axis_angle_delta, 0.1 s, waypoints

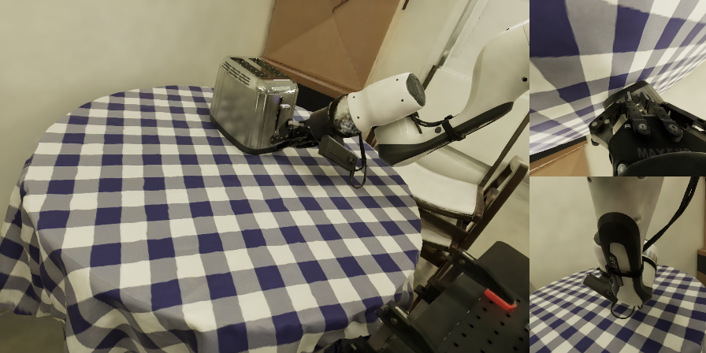R 670 -117 48, 65 31 -69, 11 87 49, 25. Camera 177 417 426, 57 -60 -56, -60 -77 22

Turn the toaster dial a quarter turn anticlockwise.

position: -0.6 -0.2 -0.1; rotation: -0.99 0.05 0.12 19.3; gripper: 0.0
